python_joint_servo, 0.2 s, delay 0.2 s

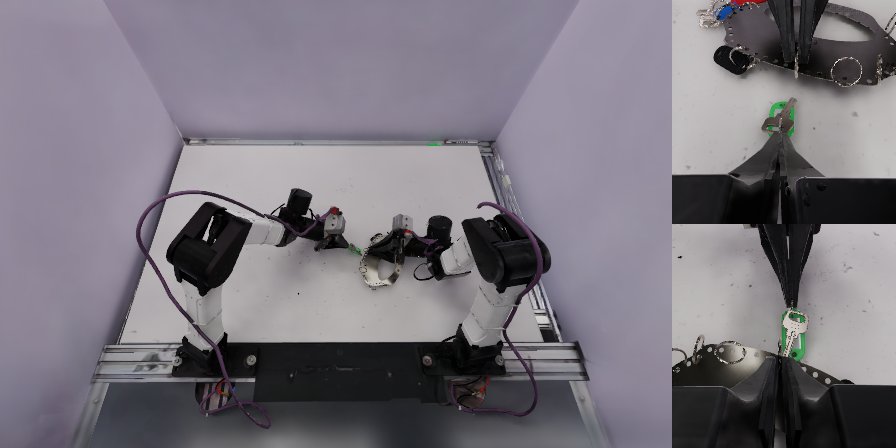R joints 9 110 27 60 -70 -20, 287 -98 52, 15 98 -13, 99 -15 -1, 2. L joints -29 115 57 16 59 40, 308 -21 46, -10 -93 -35, -99 12 -4, 2. Camera -110 11 854, 52 -1 -86, -1 -100 0
right.servo_j([0.165, 1.916, 0.468, 1.055, -1.225, -0.357])
right.gripper.move(0.002)
left.servo_j([-0.513, 2.013, 1.003, 0.280, 1.036, 0.704])
left.gripper.move(0.002)

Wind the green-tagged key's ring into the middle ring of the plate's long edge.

right.gripper.move(0.000)
left.servo_j([-0.495, 2.004, 0.991, 0.335, 1.102, 0.738])
left.gripper.move(0.000)
